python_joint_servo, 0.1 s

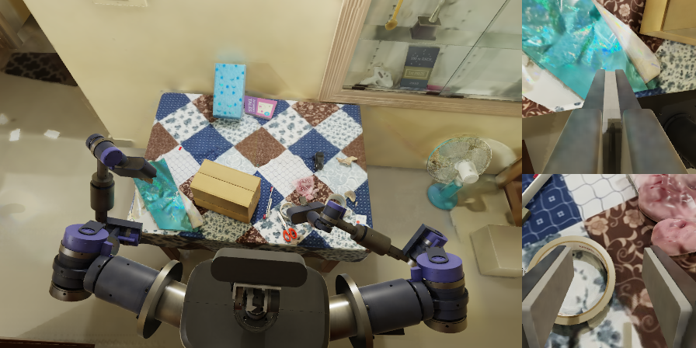R joints 127 -63 -142 -105 16 78 52, 457 -151 87, 61 21 -77, 32 -95 0, 39. L joints 56 72 -95 -116 -41 137 -31, 422 452 278, 11 -22 -97, -10 -97 21, 0. Camera -133 -1 1391, 49 2 -87, 7 -100 2
right.servo_j([2.220, -1.099, -2.476, -1.833, 0.281, 1.369, 0.911])
right.gripper.move(0.039)
left.servo_j([0.970, 1.264, -1.651, -2.027, -0.710, 2.395, -0.546])
left.gripper.move(0.000)

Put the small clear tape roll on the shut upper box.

right.servo_j([2.214, -1.099, -2.479, -1.819, 0.274, 1.346, 0.915])
